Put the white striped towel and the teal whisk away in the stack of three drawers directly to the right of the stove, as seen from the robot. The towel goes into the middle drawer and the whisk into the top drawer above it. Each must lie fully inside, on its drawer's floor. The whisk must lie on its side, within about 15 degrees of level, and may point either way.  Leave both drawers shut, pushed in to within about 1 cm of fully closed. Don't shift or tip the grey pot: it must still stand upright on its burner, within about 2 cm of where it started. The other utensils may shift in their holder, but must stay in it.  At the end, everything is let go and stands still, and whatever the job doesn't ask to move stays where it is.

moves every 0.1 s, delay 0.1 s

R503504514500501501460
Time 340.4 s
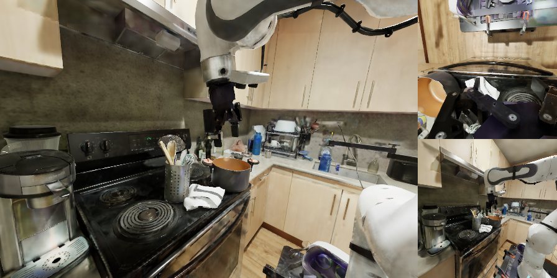C509 R516521357522597511438523425087e603463289

R507508528500502502460
R510512542500503503460
R508511538501502503464
R508512541501501503474
R508512542501501503483
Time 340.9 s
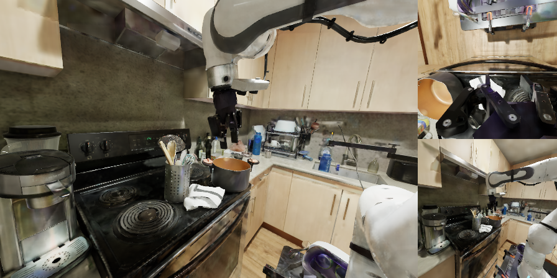C509 R519524367520598510435521427046e602463291

R509513547501501503493
R507510539
R508511540501501502500
R508511542502501503500
R509511548502502503500
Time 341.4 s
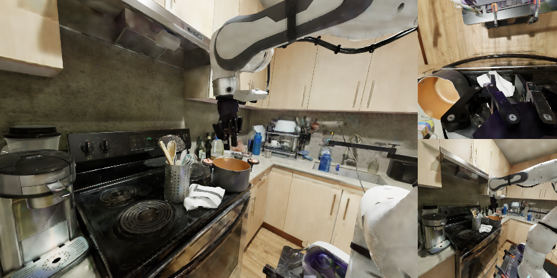C509 R522529380517598509432519429039e599462294

R508509539502501503500
R510510540501501503500
R512510542501501503500
R514511547502502503500
R511508537502501502500
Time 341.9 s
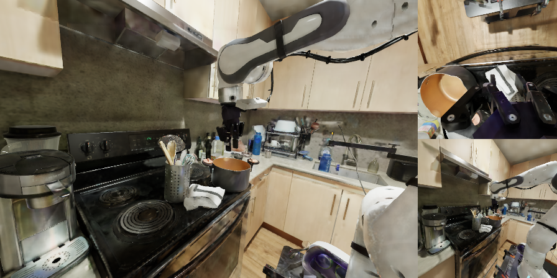C509 R525533392514599509429516432039e597461297

R513509537502502503500
R515509539502502503500
R519510543502503504500
R525512545501503504500
R527513545501503505500
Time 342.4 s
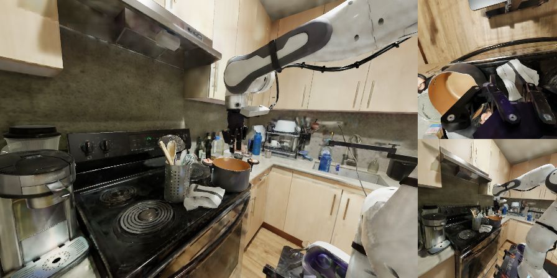C509 R532537405510599510425514436039e595461301

R527513543501503505500
R528513540501504506500
R529514537501504507500
R530514536501505507500
R520510526501503506500
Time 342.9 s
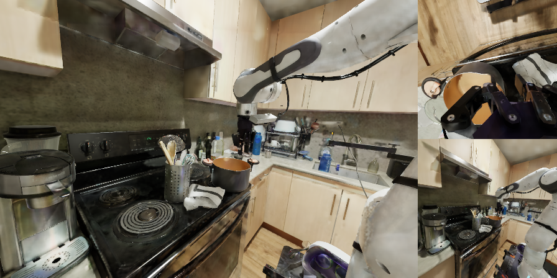C509 R544543418506599510420510441039e594461305

R522511524501503506500
R524511523501503506500
R531514526501504507500
R526512522501503506500
R528513522501503506500
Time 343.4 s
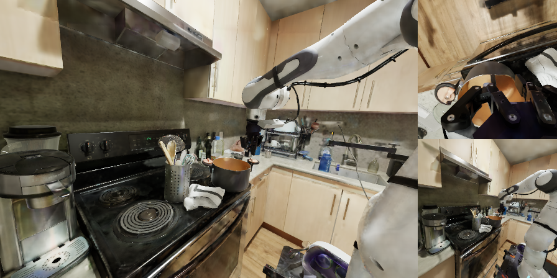C509 R555547427501599510416506446039e593461308

R528513523502503507500
R533514525502504507500
R527512521502503506500
R529513522502504506500
R529513523502504506500
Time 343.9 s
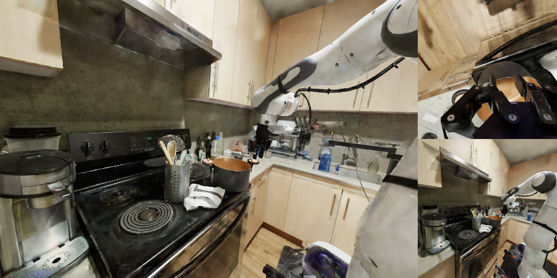C509 R567552434494599511413500451039e593461312

R534515526502505507500
R528511523502503505500
R529512525502504505500
R529513528502504506500
R533515532502505507500
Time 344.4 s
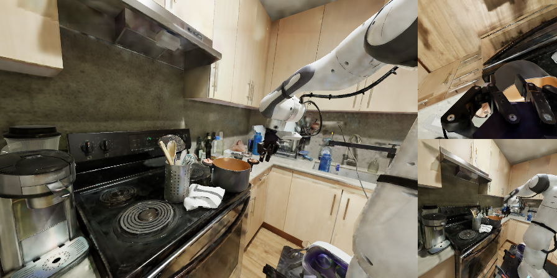C509 R577557439488599512410495457039e592461316

R536519534502506507500
R537522536502507507500
R534522535502507506500
R532524536502508506500
R531526537503508507500
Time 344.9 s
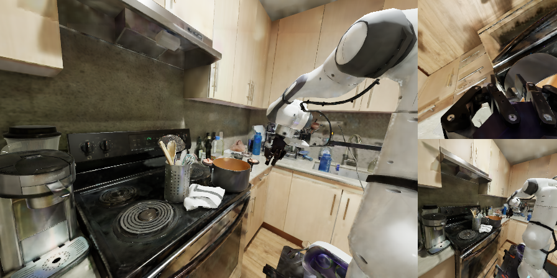C509 R590566448478597514407484466039e589464327

R528525534503508507500
R527528535503508507500
R527531535503509508500
R523528533503508507500
R521531533502509508500
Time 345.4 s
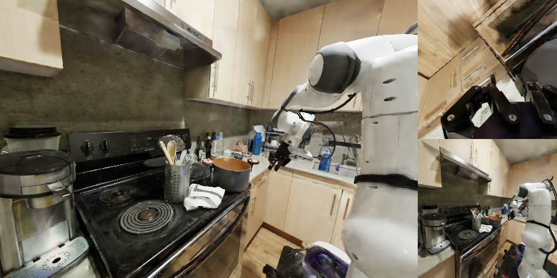C509 R598575456470594518406475477039e585468339

R518534533502510509500
R514530531502509509500
R512534530502509510500
R509536531502510511500
R507532528502509511500
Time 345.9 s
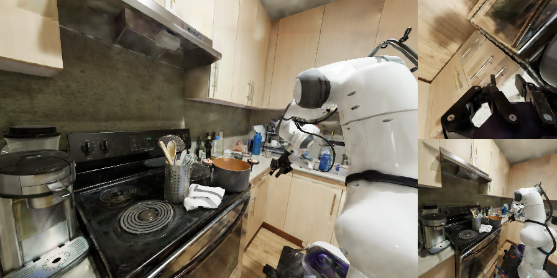C509 R604587464463590525407464490039e584475351

R505535528502509511500
R502537528503510512500
R501535527503509512500
R499538527503510513500
R498540527503511513500
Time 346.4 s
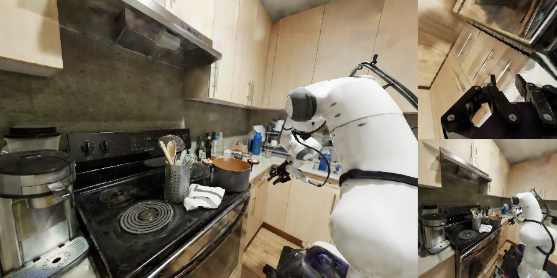C509 R605603472454583533413451504039e586485363

R496539527503511513500
R496541527503512513500
R495541528503512513500
R495541528504512513500
R496542528504512513500
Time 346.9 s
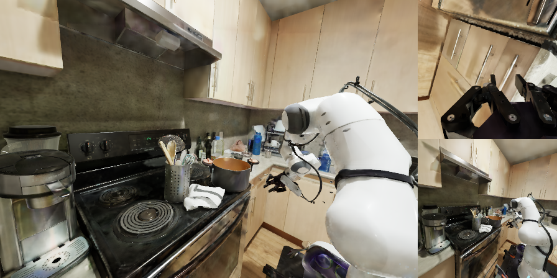C509 R602617477448575540423438515039e589495371

R496543528504513513500
R497542528504513513500
R497543529504513513500
R497543529504513513500
R498540528504512512500
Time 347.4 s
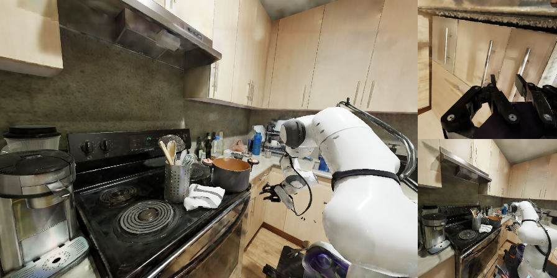C509 R599634484444565551438426526039e593508378

R500529524504509509500
R500524522504508507500
R501518521504507506500
R500516520504507506500
R501515518503506505500
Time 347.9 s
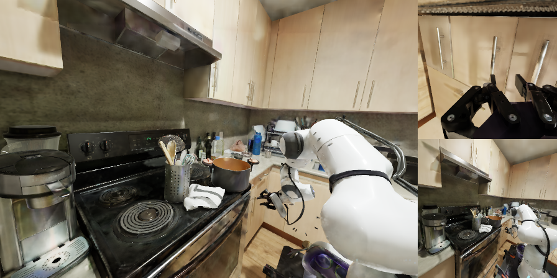C509 R597646489443558558450419532039e597520382

R502513516503506505500
R503511514503505504500
R503509513503505504500
R503507513503504503500
R502507513503504503500
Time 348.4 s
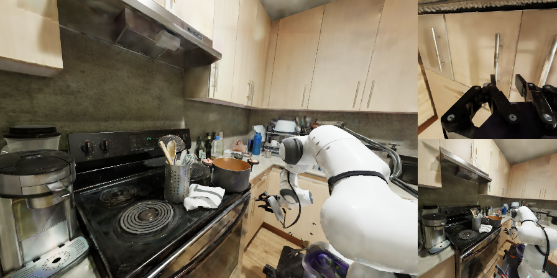C509 R596651491443555561456417534039e598526383

R502506512503504503500
R503504511502503502500
R503502509502503501500
R504500509502502501500
R504498508502502501500
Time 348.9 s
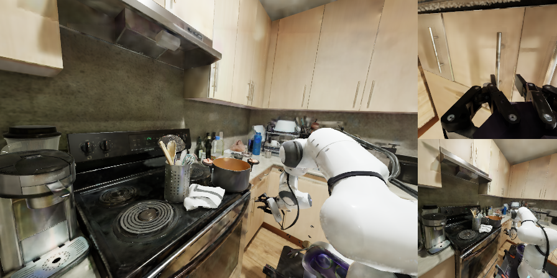C509 R596653492444554563458416534039e598529384

R504498508
R504498507
R503499506
R502500504
R501501502
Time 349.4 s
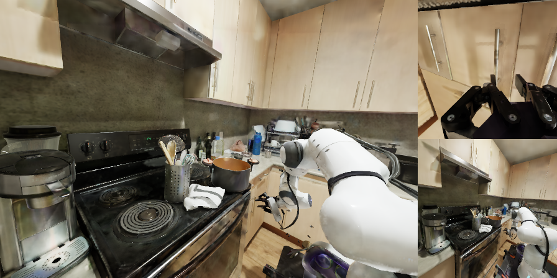C509 R597653494444552564459415534039e599529384

hold
hold
hold
hold
hold
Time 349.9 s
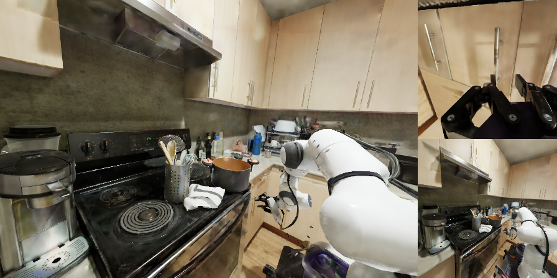C509 R597653494444552565460415533039e599531384

R493508510
R486517520
R482521525
R478528529
R476531532
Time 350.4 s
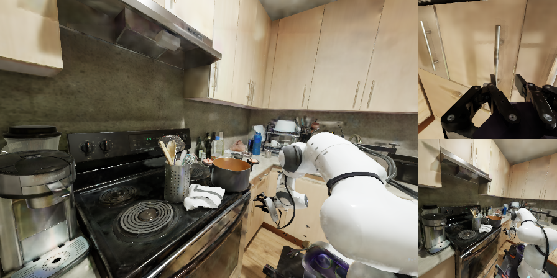C509 R593656499444552565459415532039e598537384

R480526528
R480524527
R481522527499501500500
R483519525
R484517522
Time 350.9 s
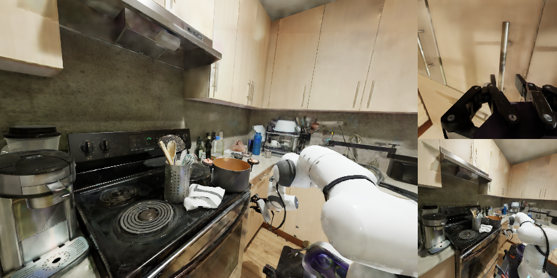C509 R587664507445551566459415532039e595550385

R486514517
R489511513
R492509510
R493507507497499500500
R493506505497498500500
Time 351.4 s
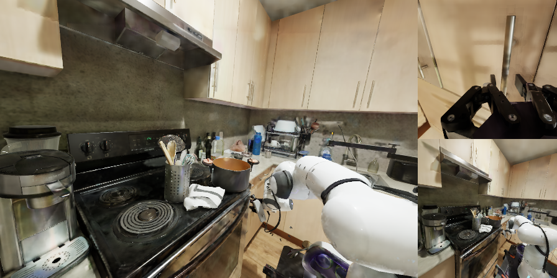C509 R584667513446550567460414532039e593560383

R493506504497498500500
R493505502497498499460
R494505501497498499460
R494504500497498499463
R494504499497498499473
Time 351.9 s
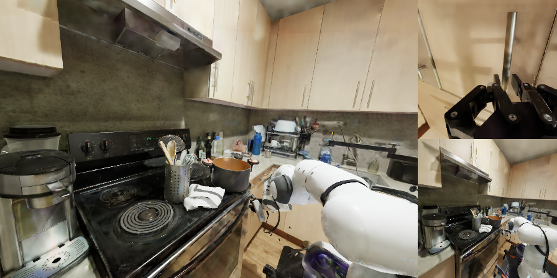C509 R583668514446550568461414532017e593564382

R495504499497498499482
R495504499496498499487
R495504499497498499487
R495504499497498499487
R495504499497498499490
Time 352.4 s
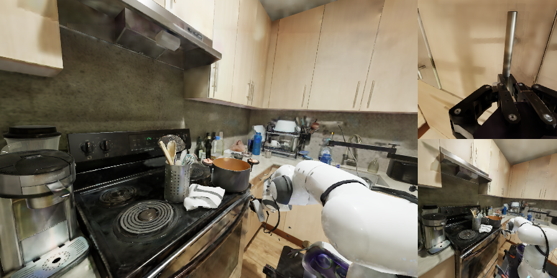C509 R583668514446550568461414532013e593564382

R495504499497498499490
R495504499497498499490
R495504499497498499490
R501503493497498499490
R508503488497498499490
R519503478497498499490
R531503469497498499490
R536503464497498499490
R543503459497498499490
R547503456497499498490
R550503453497500498490
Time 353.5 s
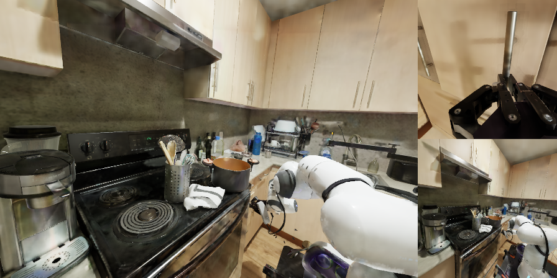C509 R590668509444549567461413531013e597558383

R541503461497500498490
R542502460497500498490
R543503459497500498490
R547503457497500498490
R539503463497500498490
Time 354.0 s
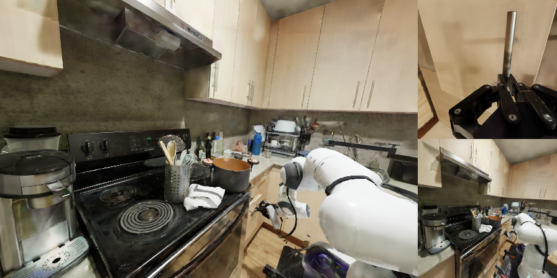C509 R602668498444549567461413531013e604550383

R542503461497500497490
R545503459496500497490
R548503456496500497490
R541503462496499497490
R543503460496500497490
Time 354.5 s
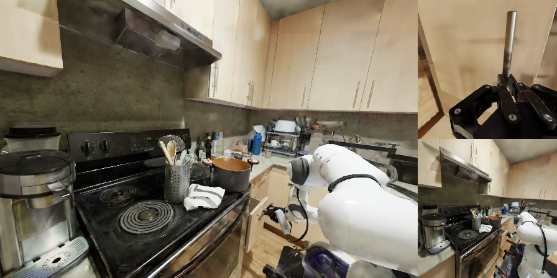C509 R612668490444549567462413531013e609545382

R545503459496500497490
R549503456497500497490
R541503463497499497490
R543503461497499497490
R545503460497500497490
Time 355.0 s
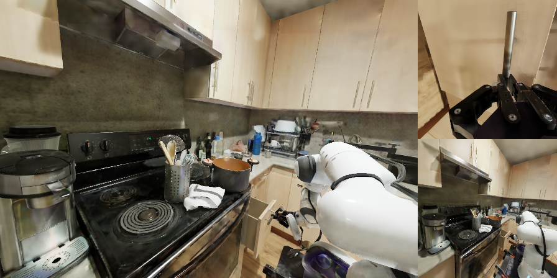C509 R623668481444549567462413531013e615542380

R548503458497500497490
R540503464497500497490
R542503463497500497490
R544503461497500497490
R547503459497500497490
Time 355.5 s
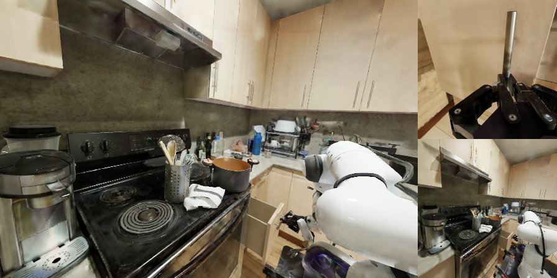C509 R635668471444549567462413531013e621540378

R539503465497500497490
R542503463497500497490
R542503464497500497490
R541503464497500497490
R536503469497500497490
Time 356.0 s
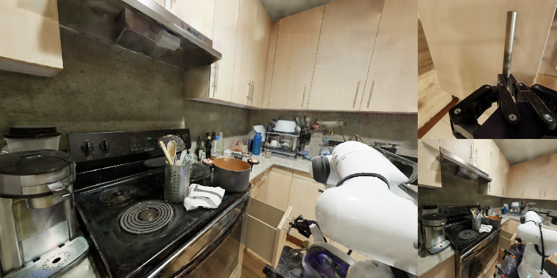C509 R644668463444549567462413531013e626540375

R533503471497500497490
R530503474497500497490
R526503477497499497490
R524503479497499498490
R520503482497499498490
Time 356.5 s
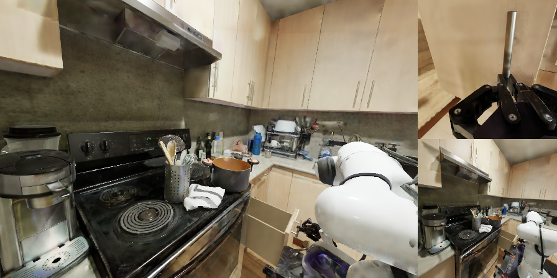C509 R652668456444549567461413531013e630540373

R519503483497499498490
R518503484497499498490
R518503484497499498490
R519503483497499498490
R518503484497499498490
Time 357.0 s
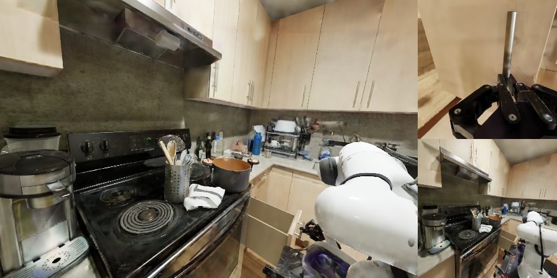C509 R655668454444550567461414532013e631540372

R516503485497499498490
R514503487497499498490
R513503489
R512503490
R511503490
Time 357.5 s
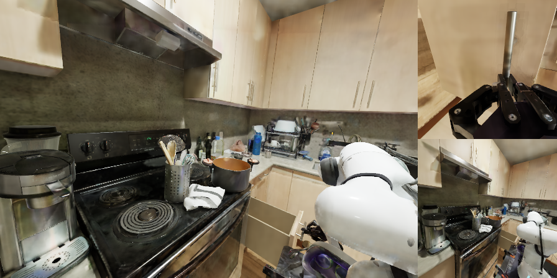C509 R656668452445550567461414532013e632540371

R511503490
R511503490
R511503490
R511503490498499499529
R511503490498499499529
R511503490498499499529
R508502491498499499521
R502501494498499500512
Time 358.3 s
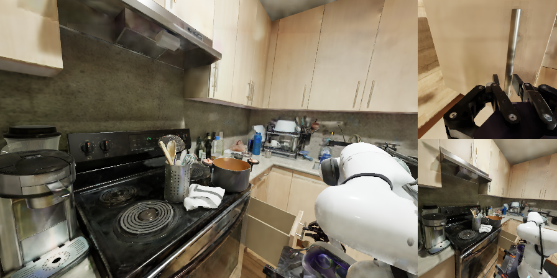C509 R660668451446551567460415533035e633540371

R497500497
R495499499
R495499500
R496499501
R497499501
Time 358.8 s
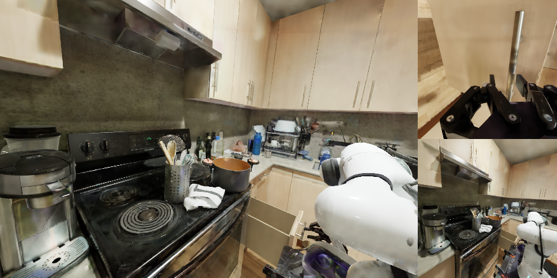C509 R660669450446552566459415533042e633540371

R498499500
R499499500
hold
R504486490
R509473482500499500500
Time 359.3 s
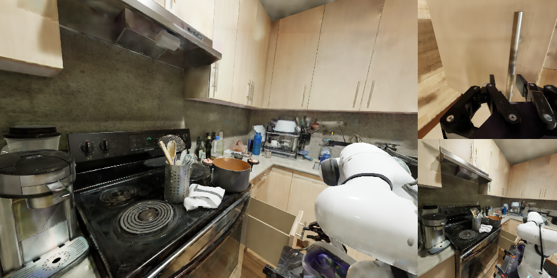C509 R660669450445552565459415534042e632539371

R500454475501496498540
R490438473502494497540
R475427473504492495540
R464422473505490494534
R466441478504493495525
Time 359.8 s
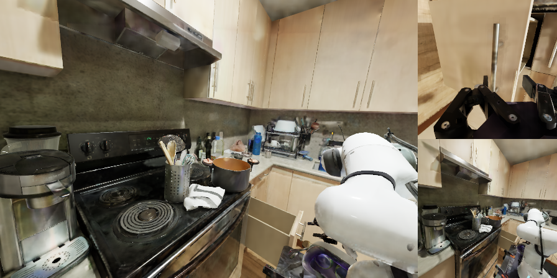C509 R660655444442554562455416531067e631527370

R463441476504492494516
R461440473505491494507
R459434470505490492500
R457427470506489492500
R467443476505493494500
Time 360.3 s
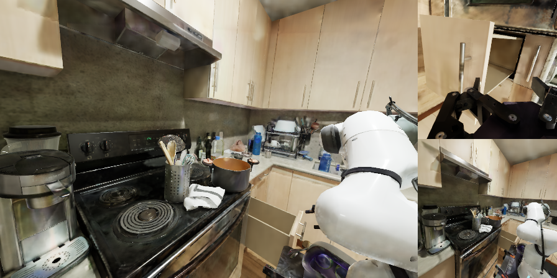C509 R648636437438555556447418522088e623506367

R465444476505492493500
R462445473506491492500
R456443470506488489500
R452439470507487488500
R448437470507485487500
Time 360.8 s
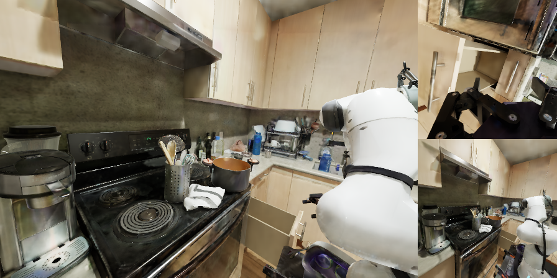C509 R636616431435557549439421511088e614487358

R445438469508485487500
R443440468509484487500
R442443467509483487500
R440446466510482487500
R439448467510481487500
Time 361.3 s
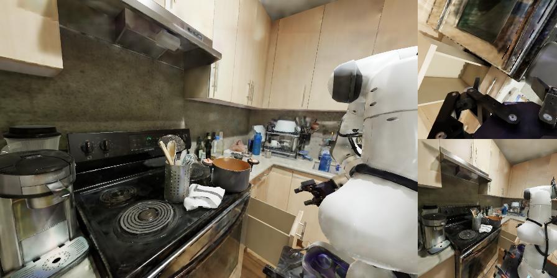C509 R617596422433564538429430492088e602470338

R437451467510481486500
R435452468510480486500
R434453468510480486500
R435454468510480486500
R436455468510481486500
